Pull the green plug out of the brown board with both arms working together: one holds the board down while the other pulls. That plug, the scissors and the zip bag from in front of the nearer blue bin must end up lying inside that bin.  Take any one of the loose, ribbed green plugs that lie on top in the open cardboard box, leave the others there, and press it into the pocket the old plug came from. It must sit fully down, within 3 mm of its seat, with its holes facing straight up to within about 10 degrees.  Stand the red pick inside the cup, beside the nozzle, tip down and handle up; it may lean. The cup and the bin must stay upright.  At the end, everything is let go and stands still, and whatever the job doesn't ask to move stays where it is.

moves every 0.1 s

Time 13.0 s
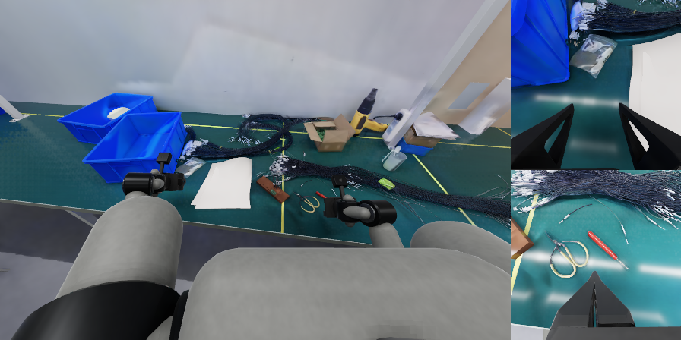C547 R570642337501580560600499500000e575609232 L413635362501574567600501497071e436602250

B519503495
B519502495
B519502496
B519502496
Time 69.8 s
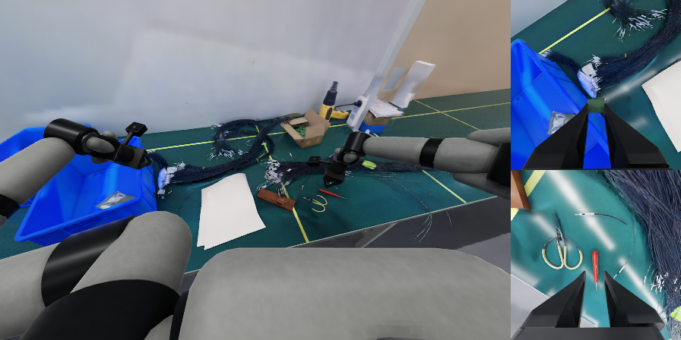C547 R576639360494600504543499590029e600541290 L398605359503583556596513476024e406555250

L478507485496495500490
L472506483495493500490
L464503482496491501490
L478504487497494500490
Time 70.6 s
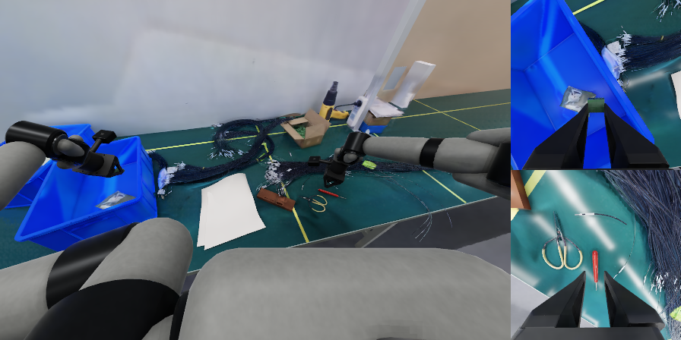C547 R576639360494600504543499590029e600541290 L376607348492588546599512494024e406556249

L479506487494495501490
L473510484493493500490
L466511481492491501490
L481505489495495501490
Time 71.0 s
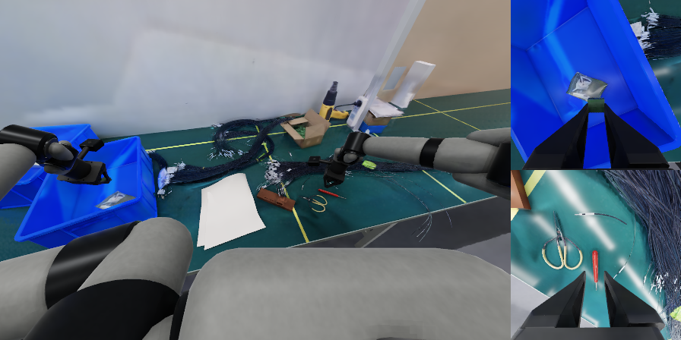C547 R576639360494600504543499590029e600541290 L365612341487592537599513502024e405553251

L486509494497497501490
L484522493497496500490
L481527490496495501490
L485526493496496501490
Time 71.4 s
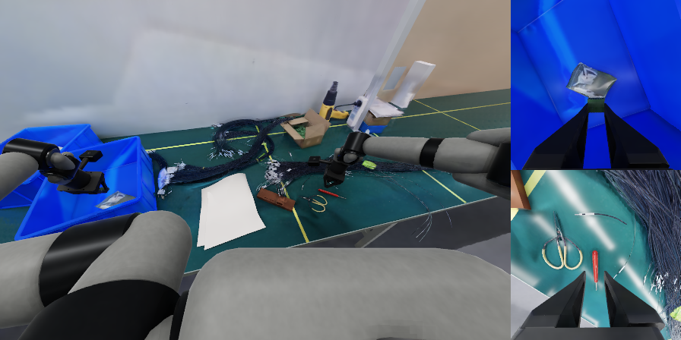C547 R576639360494600504543499590029e600541290 L360623337487594531599512507024e405549255

L486523498498497502490e504511513
L484525501498497503490e507533511
R502506497e498499502 L494539491494498501490e507534508
R501503496e497495503 L501565476490497497490e509534509
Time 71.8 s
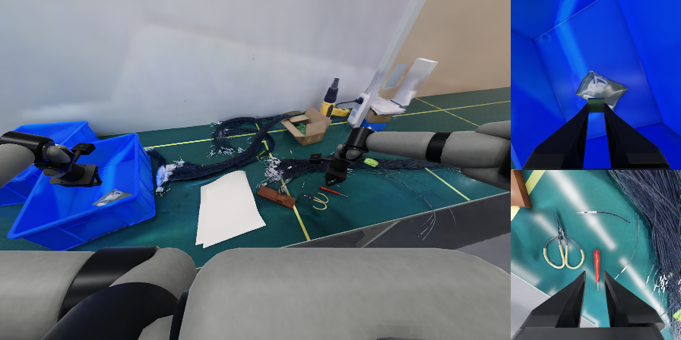C546 R577633358494600502544501590029e600535289 L354618342481592533598516511024e407545260

R501496505 L497563476490496497490
R497491509503499500500 L494548485493497499490
R498497502 L497530499e512523512
L498522505e514530508
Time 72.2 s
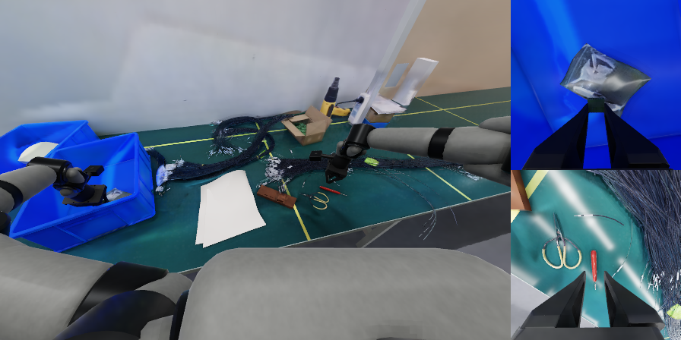C546 R576629361494600505543498590029e600534289 L353635336482595525598515514024e409549266

R500503498 L498520500500500501514e513530503
R504506496e500498503 L500518496499499500512e513525502
R502504495e500494504 L500512495498499500511e513515503
R501498499e500491505 L500508495e514509504
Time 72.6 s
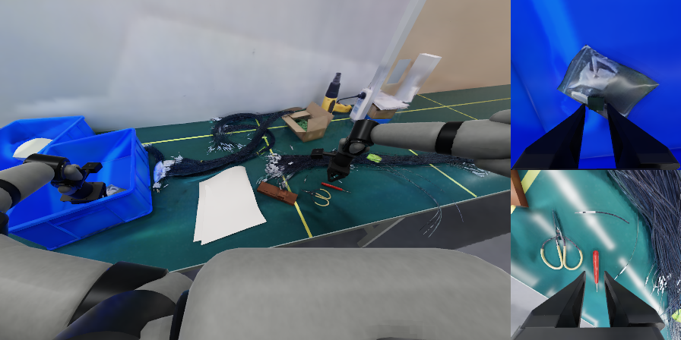C546 R577628363494600503545499589029e599532292 L352634344482595526598515513034e408550272

R500493503e500489505 L501495497499501500500e510501499
R499494505e502492504 L502484497e506495494
R498498502e503496504 L507466502502503499500e499484485
Re503496504 L511454505504505499500e495474480
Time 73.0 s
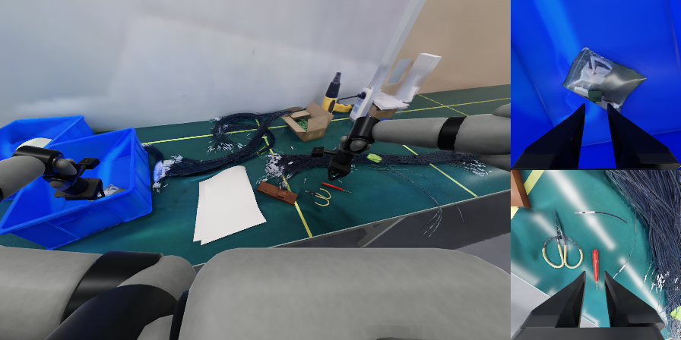C546 R578625359494600504543499590029e601529288 L355625333482595525598516511034e409545259

Re504496504 L516444511507506499500e494464478
Re504497504 L515443515509506499500e496475478
L518459514508505497500e499476488
R501497499 L514469501502505498500e501480489
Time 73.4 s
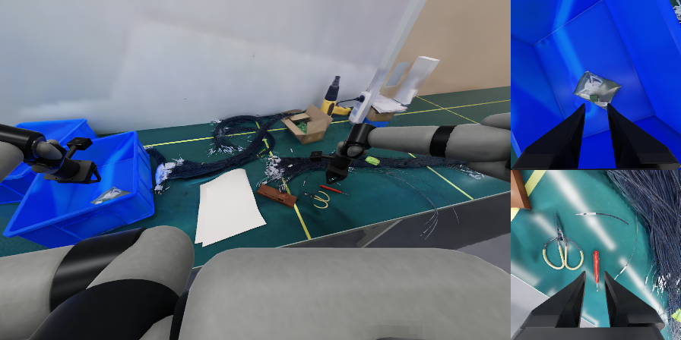C546 R576628360494600503544500590029e599531290 L358607343484591538599515505034e405546254

R501497500 L518474494499506497500e501491487
R500500501e504504499 L510481495500504499500
R499506500e504510499 L503496497
R499509493 L502508494
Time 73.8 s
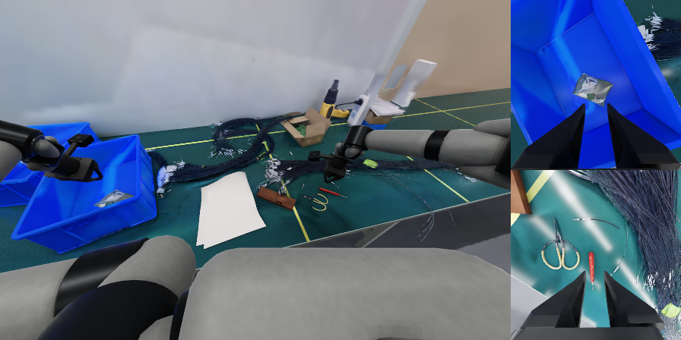C547 R573634363494600506543497590029e597538291 L359608343487591540599514500034e402553251

R503507494 L501507495
R502502499 L501504497
R502500501 L501503497
L501502498
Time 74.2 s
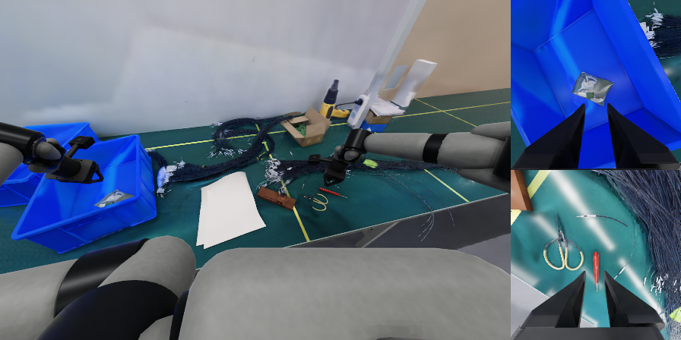C547 R573636361494600504543499590029e597539291 L359609343488591539599514500034e402553251

R501498502
R501498501
hold
hold
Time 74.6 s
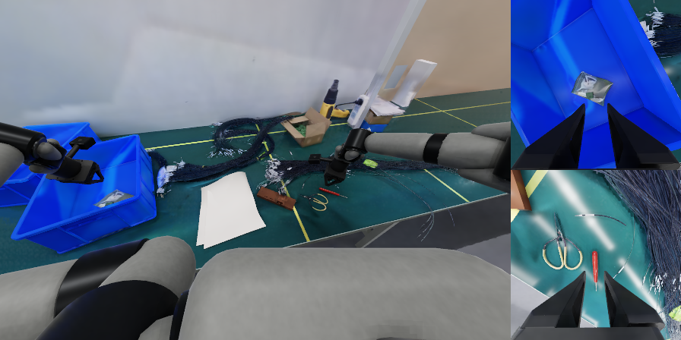C547 R573636361494600504544499590029e597539291 L359609342488591539599514500034e402553251

hold
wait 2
R497508501498499496500 L512497506505502499500
R496518502496498493500 L524495513511504498500
R491523503496498494500 L530493518516505498500
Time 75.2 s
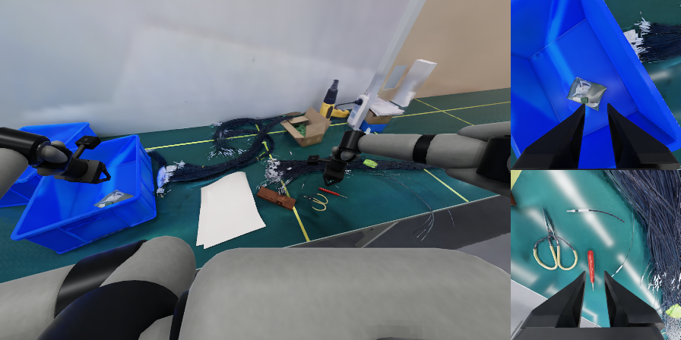C547 R574640363500600502543498590029e594541293 L366609346490587548599513497034e403557248

R490523499496498495500 L530493519517505498500
R495515499498498496500 L521495512511503498500
R498510499 L521494512511503498500
R500509500 L527490517515504499500
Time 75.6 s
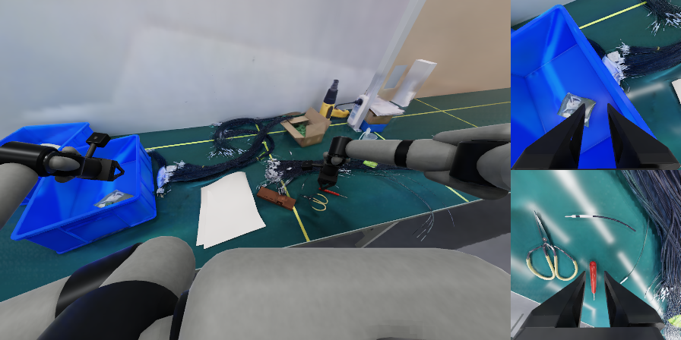C547 R572645363505600499542499591029e590545296 L376607352495577563599512493034e404563242

R500508501 L525492514513504499500e506519490
R499506500 L522495511511504498500e507518492
R497504501 L527493516513505498500
R498504501 L525490516512505499500
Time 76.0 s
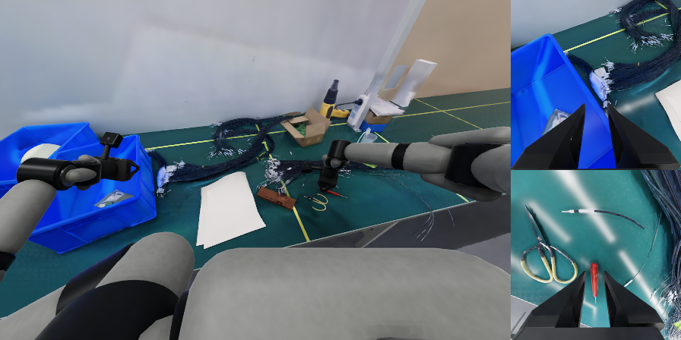C547 R573648361505600498542500591029e589547297 L387607356502567575599511488034e407570238

R498503501 L525497513508505498500
R498502501 L528501513506507498500
R498501502 L535503513506509498500
R498501502501499500471 L534501513506508498500
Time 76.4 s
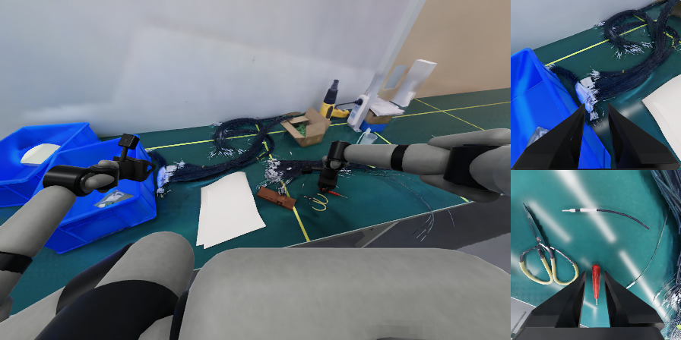C547 R573649361505600498542500591023e589547297 L400610361512560579597509479034e407572238

R498500503501499500471 L533502513505508498500
R498500503501499500484 L532503513504509499500
R498500502501499500490 L519498510503506500500
R498500502501499500490 L520498510503506500500e500500507
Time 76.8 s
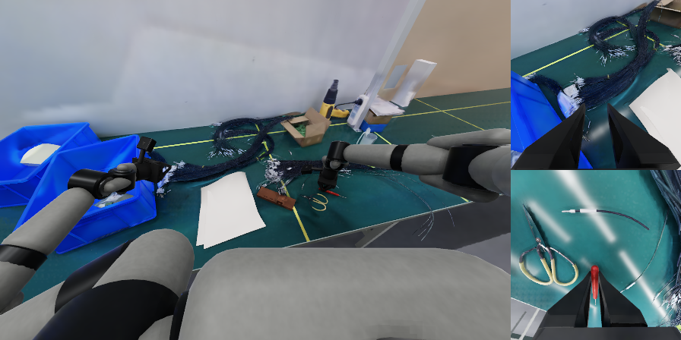C547 R572649361505600498542500591011e589548297 L411613364521557579595508469034e406571240

R499500502501499500490 L527500512505507499500e500500510
R499499502 L536503513505509497500
L521499510503506499500
L519497511503506500500
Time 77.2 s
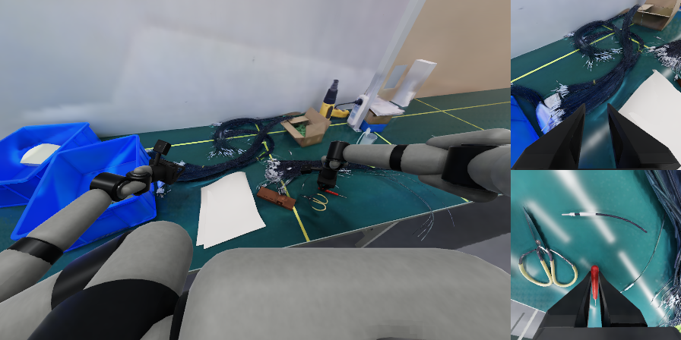C547 R572649362505600499541499591011e589548297 L423617367532553578591506460034e406571244

L525496515506507500500
L531503514505508499500
L517497512504505500500
R501491500 L518493511503506501500
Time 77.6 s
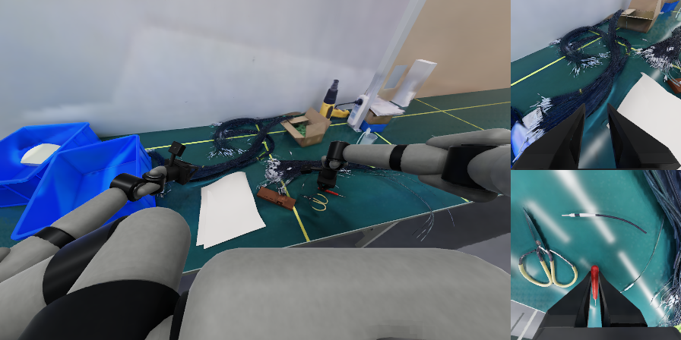C547 R572649362505600499541499591011e589547297 L434619371540550577587507451034e406570250

R500484500 L526494511503509501500e505506511
R499480499 L532500507502510500500e507510511
R504478498500503502490 L531499504500510502500
R507478495500505503490 L532500500498511504500
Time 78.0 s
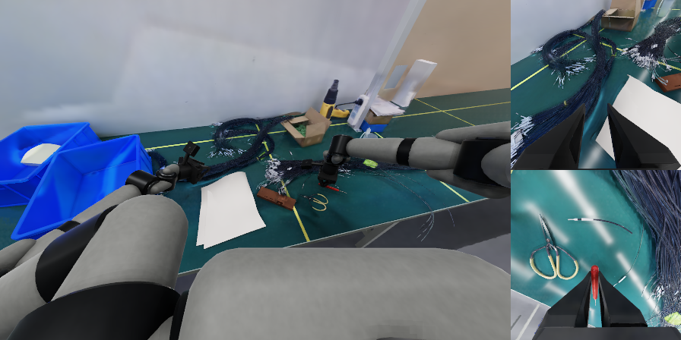C547 R571643362503600501541498591011e591543296 L447622371549552570578509438034e408572254

R510478496501505503490 L531495501499511504500
R512479499504506505490 L534494500499512504500
R513480501506508506490 L535497498498512505500
R516483499505509506490 L534496499498511505500
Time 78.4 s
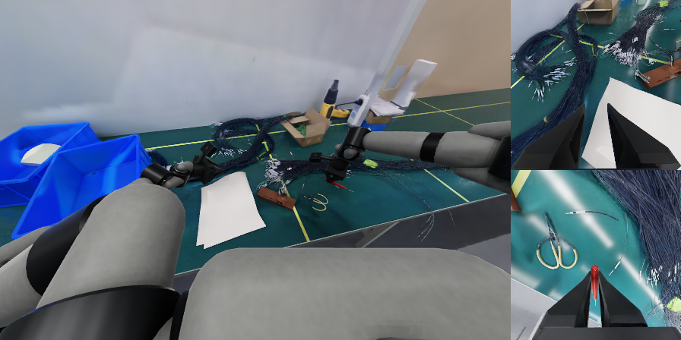C547 R576635363497600507550495587011e597539290 L461623370556558559566511426034e410572259

R515483500506508508490 L534495500498512504500
R514484499506508509490 L535497499498512504500
R516485498506509508490 L533497500498511504500
R516484498506509508490 L532498499498511505500
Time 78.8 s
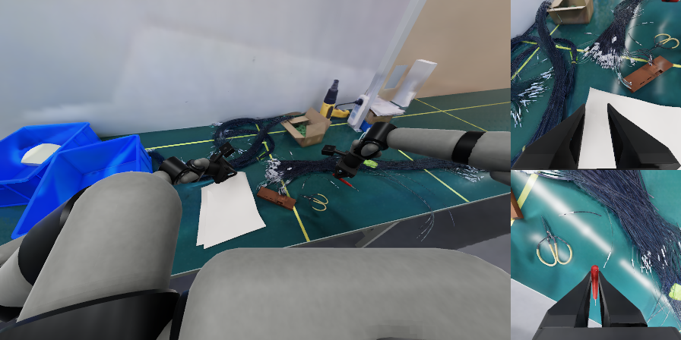C547 R582628363487598517560494580011e603536284 L476624368562564546552511415034e413573265

R514483499506509508490 L533498500498512505500
R513485499505508507490 L530498500498511504500
R513485499506508507490 L530497500497510504500
R513485499506508508490 L532498499497511505500
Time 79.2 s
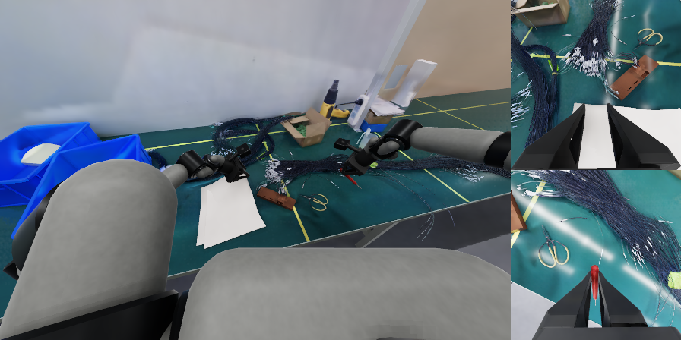C547 R587623364480594528569494572011e608533277 L490626365564570532536510407034e418574273

R514484499506508508490 L534498499498512505500
R515483499506509507490 L533498500498511505500
R514483499506509508490 L533499500497511505500
R513483500506508508490 L533498500497511504500
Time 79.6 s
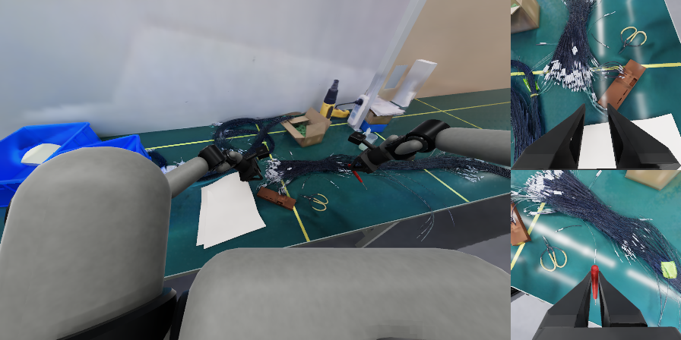C547 R592617364474588539578496563011e611529271 L504627363563576518519507402034e425574282

R514484499505507507490 L533497500498512504500
R511485499505507507490 L534499499498512505500
R509487500505506506490 L532499499498511505500
R504492499502503503490 L532498498499511505500
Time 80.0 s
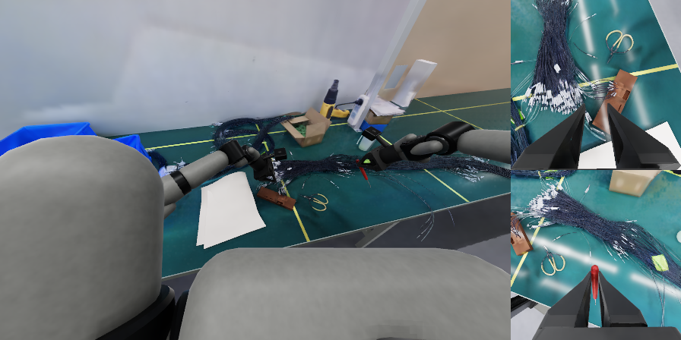C547 R597612364471583547583498555011e612527267 L518629362559580505502505400034e433573290

R500496499 L532500497499511507500
R497497500 L529500496499510506500
R497497500 L530499495501511506500
R497498499 L531502494502513508500
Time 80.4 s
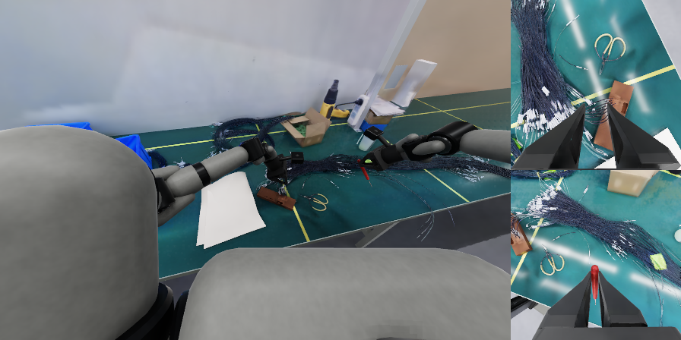C547 R598612364471583548583498555011e613526266 L529631359551586496486503401034e443571297

R497498499 L525503495501510507500
R497498499 L529499495502511506500
L531501494503512508500
L525502494502510507500
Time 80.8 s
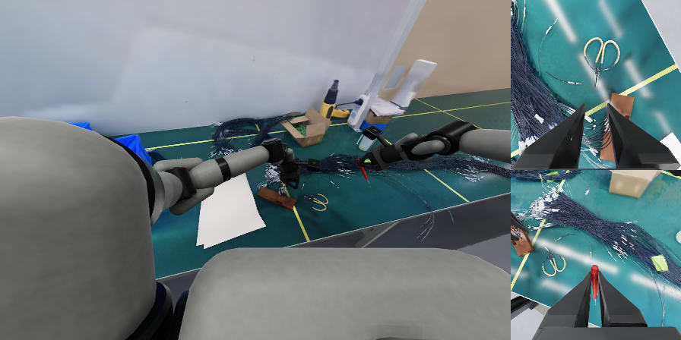C547 R597611365470583548583499555011e613526266 L541634355540591491471503404034e454568303

L527499494501510505500
L523500497502510506500
L520502496502509506500
L518499495501507504500
